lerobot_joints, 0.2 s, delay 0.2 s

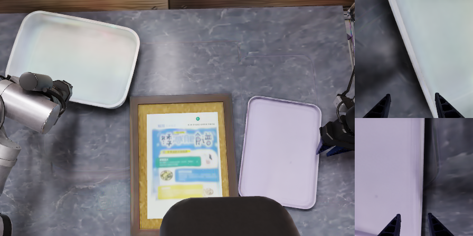R joints -39 -68 44 -71 -96 83 -79, 284 -377 57, -20 28 -94, -17 -95 -24, 31. L joints -28 53 -13 -103 49 87 4, 431 320 122, 32 3 -95, 81 -53 26, 49. Camera 132 30 1123, 24 -1 -97, -4 -100 0
{"right_j1.pos": -38.8, "right_j2.pos": -68.3, "right_j3.pos": 43.7, "right_j4.pos": -70.7, "right_j5.pos": -96.0, "right_j6.pos": 82.9, "right_j7.pos": -79.3, "right_grip.pos": 30, "left_j1.pos": -27.6, "left_j2.pos": 53.1, "left_j3.pos": -13.4, "left_j4.pos": -102.8, "left_j5.pos": 48.5, "left_j6.pos": 87.3, "left_j7.pos": 3.7, "left_grip.pos": 48}

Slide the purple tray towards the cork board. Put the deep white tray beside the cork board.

{"right_j1.pos": -38.4, "right_j2.pos": -68.2, "right_j3.pos": 43.6, "right_j4.pos": -70.1, "right_j5.pos": -96.1, "right_j6.pos": 82.8, "right_j7.pos": -79.1, "right_grip.pos": 29, "left_j1.pos": -32.3, "left_j2.pos": 48.4, "left_j3.pos": -12.3, "left_j4.pos": -91.6, "left_j5.pos": 43.8, "left_j6.pos": 87.1, "left_j7.pos": -7.4, "left_grip.pos": 48}
